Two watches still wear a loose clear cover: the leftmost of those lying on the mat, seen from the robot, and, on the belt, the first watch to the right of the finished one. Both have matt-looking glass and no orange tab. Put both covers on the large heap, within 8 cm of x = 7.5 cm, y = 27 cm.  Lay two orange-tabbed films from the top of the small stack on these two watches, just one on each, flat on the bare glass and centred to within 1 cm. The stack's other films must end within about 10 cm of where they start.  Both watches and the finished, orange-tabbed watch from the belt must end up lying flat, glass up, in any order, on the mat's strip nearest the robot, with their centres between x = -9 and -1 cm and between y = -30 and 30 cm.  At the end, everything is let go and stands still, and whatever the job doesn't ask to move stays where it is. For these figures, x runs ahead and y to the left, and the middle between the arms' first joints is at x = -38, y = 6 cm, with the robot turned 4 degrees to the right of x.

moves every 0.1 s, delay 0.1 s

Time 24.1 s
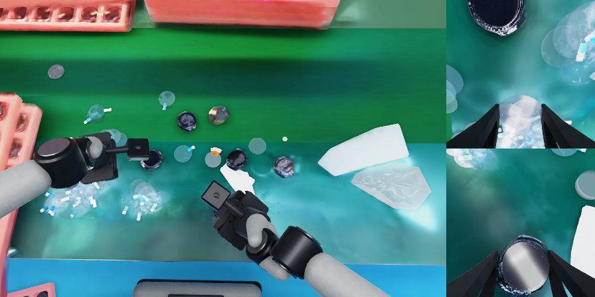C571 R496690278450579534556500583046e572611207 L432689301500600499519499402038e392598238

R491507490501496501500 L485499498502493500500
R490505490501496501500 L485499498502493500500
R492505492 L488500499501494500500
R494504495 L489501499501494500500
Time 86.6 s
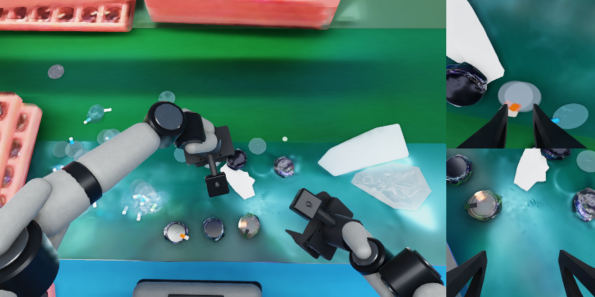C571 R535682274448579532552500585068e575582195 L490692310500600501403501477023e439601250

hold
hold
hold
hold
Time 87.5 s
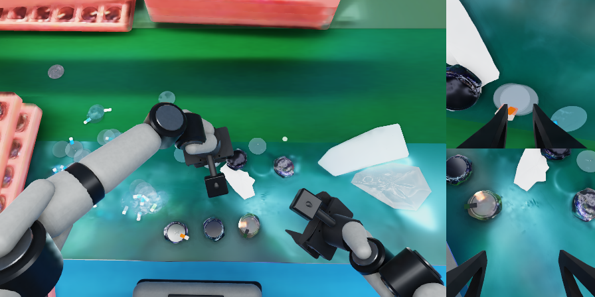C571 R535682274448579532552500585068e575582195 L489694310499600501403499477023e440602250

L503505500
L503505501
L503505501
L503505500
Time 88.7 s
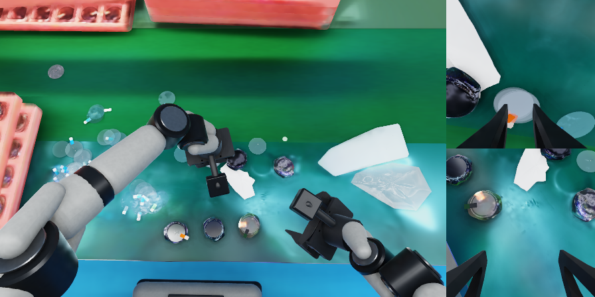C571 R535682274448579532552500585068e575582195 L490697311498600501403499477023e444603250

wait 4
L500499500
L500497500
L501495500
L501494500500500499500
L500495500500500499531
L497496503500499500531
L498497503500499500519
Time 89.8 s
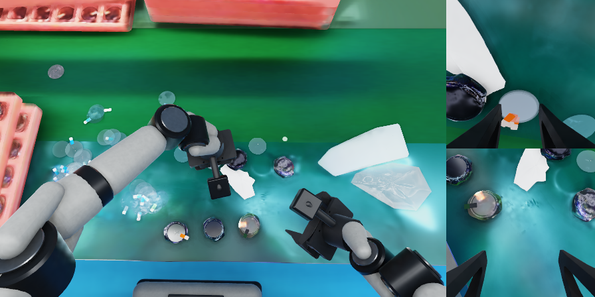C571 R535682274448579532552500585068e575582195 L491696310500600500403500478051e443603250

L499498502
L499498501
L499498501
hold
L500500501
L500502500
L500503500
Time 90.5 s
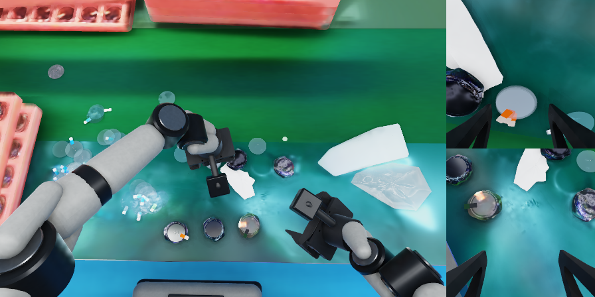C571 R535682274448579532552500585068e575582195 L490696310500600500403500477053e443603250

L500503500
L501503499
L502503499
L502502500
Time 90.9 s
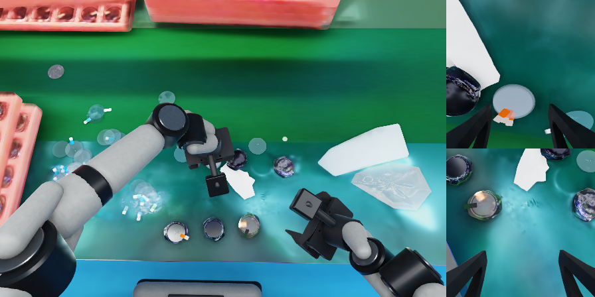C571 R535682274448579532552500585068e575582195 L489696311499600500403499477053e443603250

L502502499
L502502499
L502501499
L502501499
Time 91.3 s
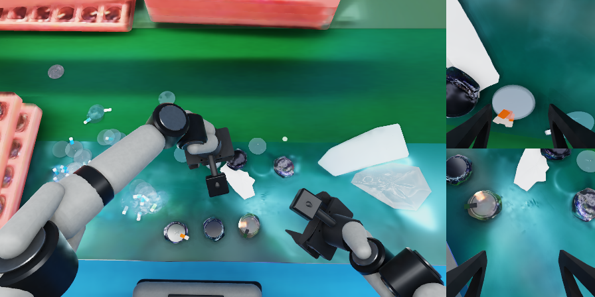C571 R535682274448579532552500585068e575582195 L489697311499600500403499477053e444603250

hold
hold
hold
L501500500500500500479
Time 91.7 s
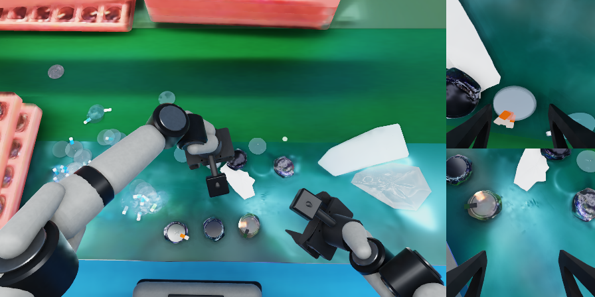C571 R535682274448579532552500585068e575582195 L490697311499600500403499477053e444603250

L500500500500500500479
L500500500500500500488
hold
hold
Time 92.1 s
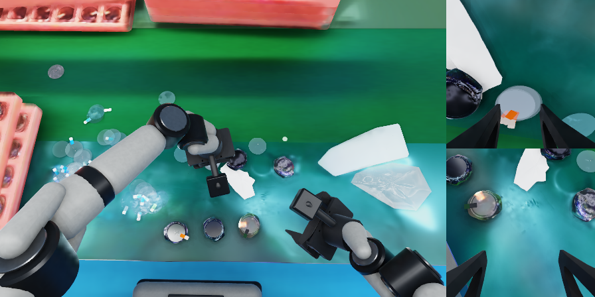C571 R535682274448579532552500585068e575582195 L490697311499600500403499477037e444603250

hold
L500497500500500500506
L499494500
L500488500
L497483503
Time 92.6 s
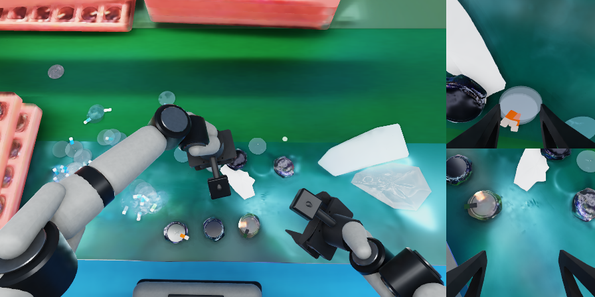C571 R535682274448579532552500585068e575582195 L492695309501600499402501478037e443603250

L495488503
L495495502
L495500501
L496500499
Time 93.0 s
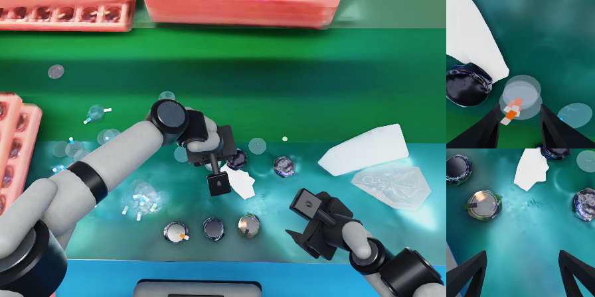C571 R535682274448579532552500585068e575582195 L491692310501600500403501478037e441601250

L497500500
L497500500
L498500500
hold
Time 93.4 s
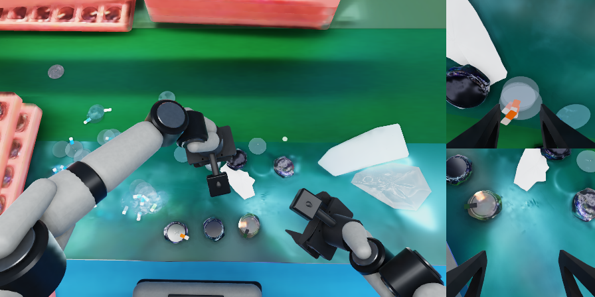C571 R535682274448579532552500585068e575582195 L491692310500600500403500477037e440600250

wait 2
L499499489500495500500
L500499476500491500500
L500498466500488500500
L497497467501486500500
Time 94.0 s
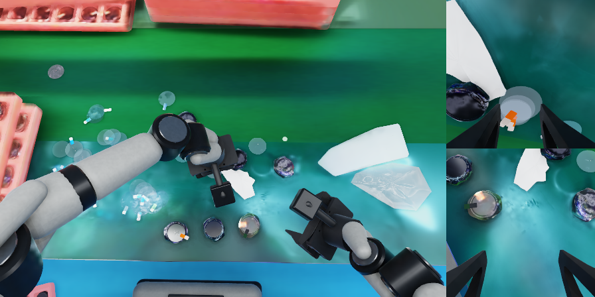C571 R535682274448579532552500585068e575582195 L492693303500600500405500469037e434598250

L497497474500489500500
L499498474500489499500
L501498470501486499500
L503499470500489499500
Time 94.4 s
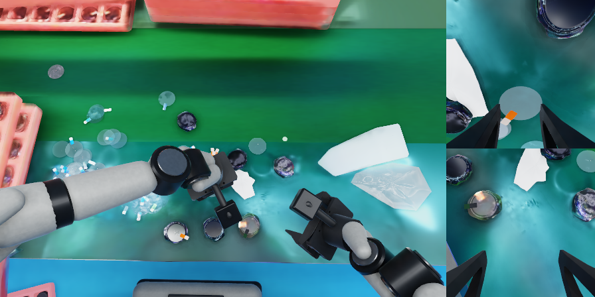C571 R535682274448579532552500585068e575582195 L490692291499600500412499452037e426594249

L504499473500490499500
L502499477501489499500
L502501474500491499500
L502501482500493498500e493504499
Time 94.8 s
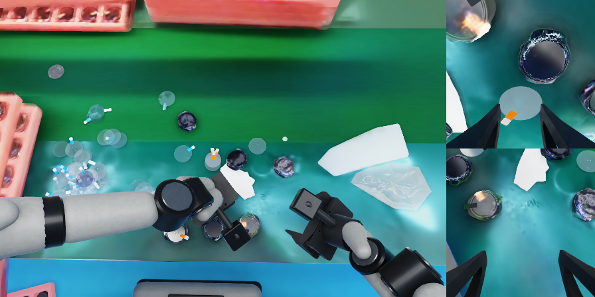C571 R535682274448579532552500585068e575582195 L491692279499600499421499438037e422592248

L502502488500495499500e494506499
L501505490500495499500
L503506488500497499500
L503504490501498498500
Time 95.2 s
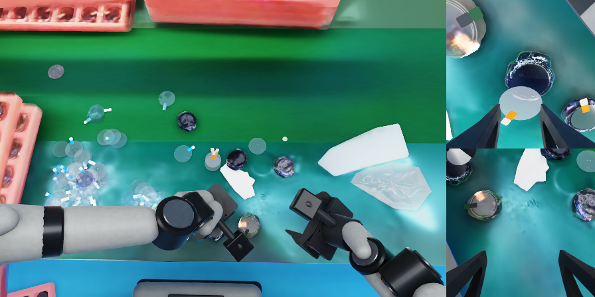C571 R535682274448579532552500585068e575582195 L490692275499600499425499433037e421593248

L502504492501498499500
L502504493
L503503495
L504504494
